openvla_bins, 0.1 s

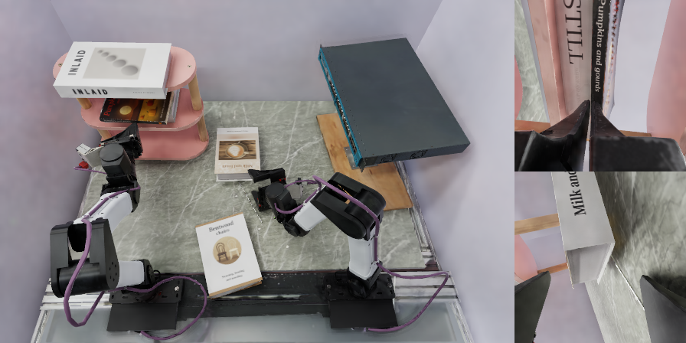R -9 36 1045, -31 -54 78, 12 79 60, 88. L -370 -130 921, -32 -76 57, 0 -60 -80, 4. Camera 966, 2 -52 -85

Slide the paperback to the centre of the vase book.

128 127 127 128 128 129 254 128 124 131 128 128 128 12
